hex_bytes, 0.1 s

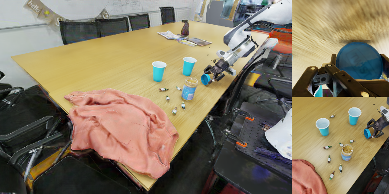R 434 501 879, -64 73 -23, 32 -1 -95, 72. Camera 533, 3 60 80, 100 -5 0

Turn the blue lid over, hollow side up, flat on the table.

8008008008017FE7F5A38
